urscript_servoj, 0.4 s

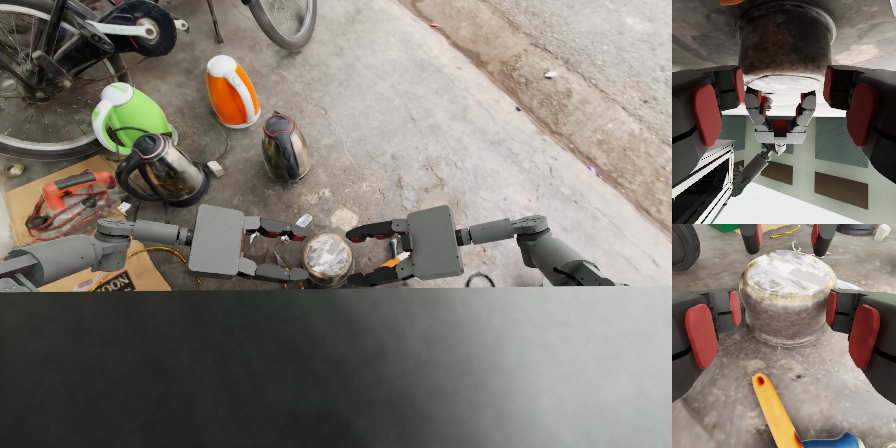R joints 125 -81 -69 -8 50 81 -138, 425 -56 78, 0 87 -49, 100 0 -1, 106. L joints -106 -75 135 -27 61 -64 138, 431 92 96, 0 -89 -46, 100 0 1, 106. Torso joints 38. Base. Camera 139 1 955, 41 -1 -91, -1 -100 0
servoj([2.1782, -1.4060, -1.2059, -0.1427, 0.8787, 1.4061, -2.4050]) # right
rq_move(0) # right
servoj([-1.8498, -1.3088, 2.3486, -0.4740, 1.0616, -1.1116, 2.4086]) # left
rq_move(0) # left
set_torso([0.038])
set_base([0.000, 0.000, 0.0000])

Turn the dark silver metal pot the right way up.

servoj([2.1873, -1.3923, -1.2084, -0.1338, 0.8732, 1.4058, -2.4064]) # right
servoj([-1.8614, -1.2972, 2.3425, -0.4386, 1.0590, -1.1318, 2.4325]) # left
rq_move(1) # left
set_base([0.000, 0.000, -0.0001])
